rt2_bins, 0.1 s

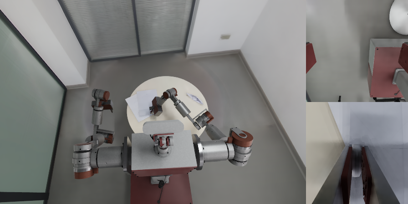R 483 40 44, -4 42 -91, 100 9 0, 8. L 469 430 142, 1 0 -100, 1 -100 0, 84. Camera -176 41 1375, 50 -1 -87, -6 -100 -2

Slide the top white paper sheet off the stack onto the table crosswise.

0 130 125 128 128 128 114 255 128 128 128 128 128 128 0
